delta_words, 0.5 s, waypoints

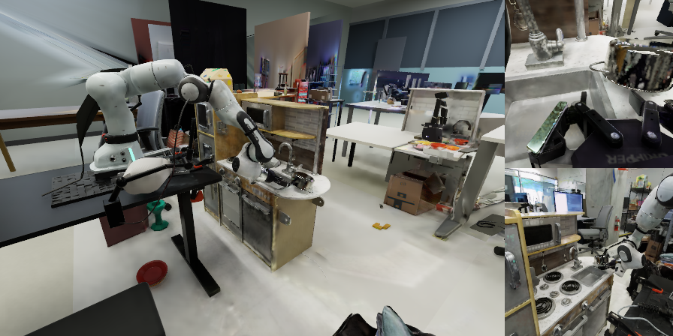R 184 559 1155, 77 47 43, 48 1 -87, 70. Camera 590, 0 38 93, 100 0 0

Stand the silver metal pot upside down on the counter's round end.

R left 24 up 26 near 2 tipnear 1 tipleft 1 close 1
